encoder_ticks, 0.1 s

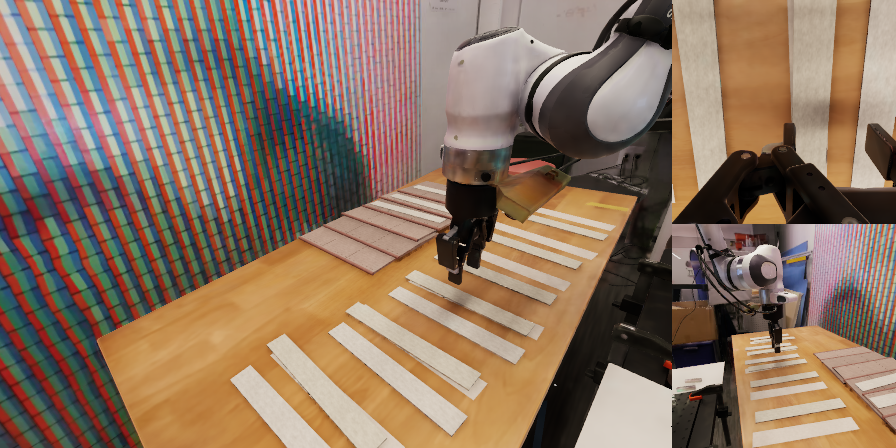R joints -1 13 28 -142 -20 153 45, 416 229 72, 3 -4 -100, -1 100 -4, 49. Camera 187 673 396, 71 -56 -43, -65 -76 -9
2041,2197,2368,435,1816,3787,2559,49

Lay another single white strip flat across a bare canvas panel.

2081,2248,2372,482,1813,3771,2595,49
